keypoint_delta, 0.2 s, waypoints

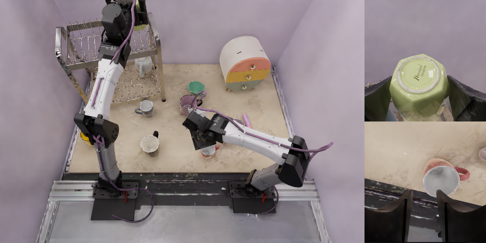R 90 813 341, -9 92 37, 95 -3 30, 36. L -180 445 743, 9 -17 98, 100 2 -9, 78. Camera 954, 1 87 49, 100 -1 0

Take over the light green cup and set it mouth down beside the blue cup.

R497527501498497501489499501 L500522501459529507541532500
